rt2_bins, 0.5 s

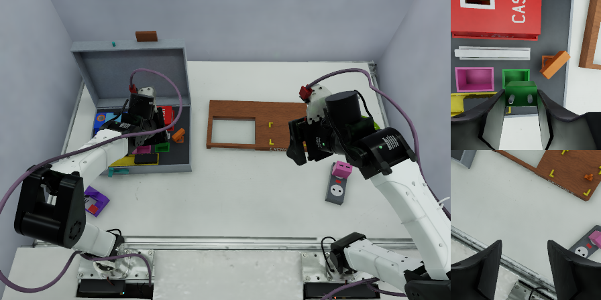R 231 -171 287, 56 40 -72, 46 -88 -13, 54. L 357 216 126, 64 -7 -76, 8 -98 16, 36. Camera -166 6 976, 49 0 -87, 1 -100 0

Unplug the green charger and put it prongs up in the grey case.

0 126 122 129 118 121 127 97 130 128 116 129 128 128 189
